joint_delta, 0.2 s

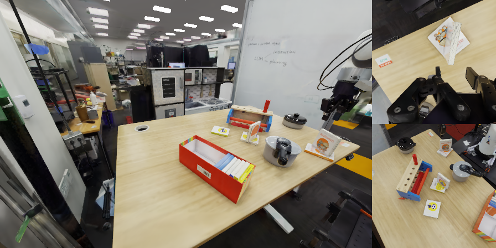R joints -18 -17 -13 -142 -4 124 0, 369 -222 172, -2 1 -100, 48 87 0, 49. Camera 241 647 406, 77 -46 -45, -50 -86 2

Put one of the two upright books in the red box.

R493449512439491525541499
